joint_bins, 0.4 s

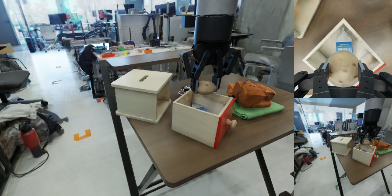R joints -173 -65 102 -126 -90 21, 574 200 127, 0 0 -100, -24 -97 0, 41. Camera 276 464 286, 84 -31 -45, -36 -93 -3

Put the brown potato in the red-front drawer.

128 146 136 102 128 128 2
